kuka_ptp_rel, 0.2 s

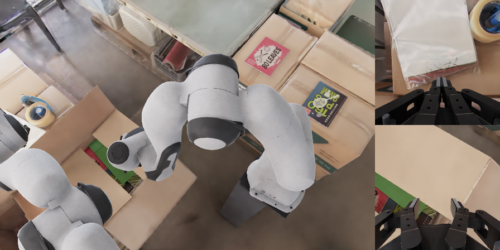R joints 36 33 -4 -130 -36 161 82, 439 -35 376, 15 -16 -98, -86 -51 -4, 50. L joints -17 68 19 -52 -19 125 -47, 812 203 451, 13 2 -99, 0 -100 -2, 1. Camera 36 121 1557, 27 -32 -91, -77 -63 0

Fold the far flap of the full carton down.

R: PTP_REL {A1 11.42, A2 -1.48, A3 -6.07, A4 -3.37, A5 -11.10, A6 -1.83, A7 7.80}
R: GRIP(49.7)
L: PTP_REL {A1 0.05, A2 0.17, A3 -0.64, A4 -1.82, A5 -0.30, A6 2.48, A7 0.95}
L: GRIP(0.0)
